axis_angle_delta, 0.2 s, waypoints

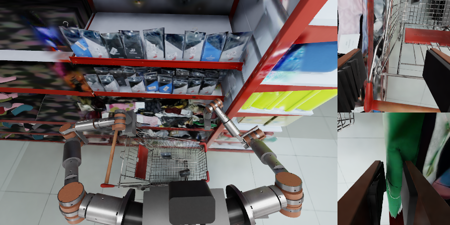R 524 -267 408, 7 -15 -99, 99 -8 8, 13. L 439 265 570, 10 -9 -99, -99 0 -10, 49. Camera 25 55 1538, 48 -2 -88, -4 -100 0

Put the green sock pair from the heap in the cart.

right position: -1.0 1.9 1.3; rotation: 0.94 -0.32 0.14 3.2; gripper: 0.0
left position: 0.0 0.0 0.0; gripper: 5.0
